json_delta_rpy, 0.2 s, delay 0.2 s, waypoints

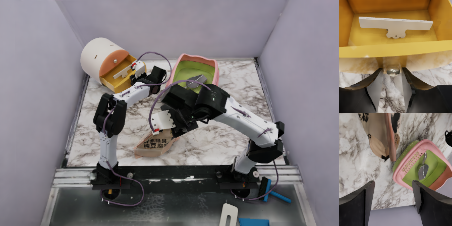R 157 -26 315, 24 36 -90, 84 38 38, 66. L 480 208 142, 65 71 -26, 74 -68 -3, 34. Camera -175 10 951, 49 1 -87, -1 -100 -2

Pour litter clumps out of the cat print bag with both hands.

{"right": {"position": {"x": -14.1, "y": 47.9, "z": -44.1}, "rotation": {"roll": -2.7, "pitch": 3.6, "yaw": -1.0}, "grip": 0.59}, "left": {"position": {"x": 47.2, "y": 53.0, "z": -1.3}, "rotation": {"roll": -0.5, "pitch": 0.2, "yaw": 0.0}, "grip": 0.37}}
